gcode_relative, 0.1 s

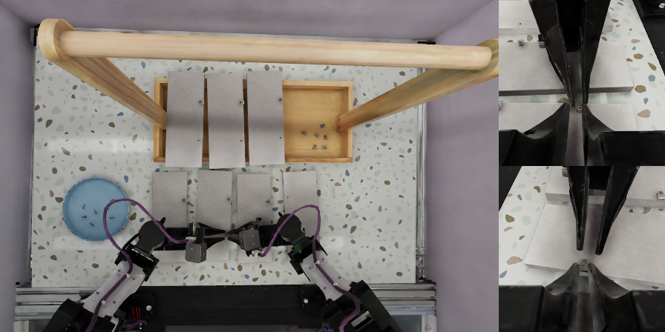R 192 -13 36, -10 97 -24, 100 10 -2, 9. L 197 16 53, -6 -98 -20, -100 5 5, 15. Camera 378 -20 900, 1 -6 -100, -2 -100 5

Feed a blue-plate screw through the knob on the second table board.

T1 G91 G1 X0.0 Y0.0 Z0.0 A0.0 B0.0 C0.0 S4.8
T2 G91 G1 X0.5 Y2.5 Z1.1 A0.1 B0.1 C-0.1 S14.9
